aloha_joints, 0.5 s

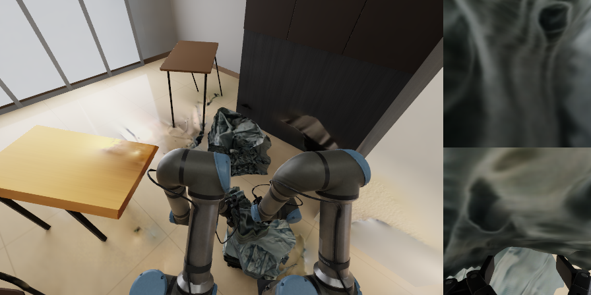R joints -81 -127 -133 -10 109 -114, 422 -208 424, -6 34 -94, 84 53 14, 88. L joints -97 -133 -135 8 67 66, 411 -62 420, 10 -44 -89, -97 -24 1, 88. Camera -93 23 1515, 70 0 -72, 3 -100 3
[-1.690, -2.327, -2.357, 0.148, 1.163, 1.160, 1.00, -1.411, -2.225, -2.323, -0.175, 1.896, -1.998, 1.00]

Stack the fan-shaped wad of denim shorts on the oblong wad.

[-1.763, -2.389, -2.320, 0.212, 1.172, 1.085, 1.00, -1.476, -2.270, -2.320, -0.158, 1.904, -2.070, 1.00]
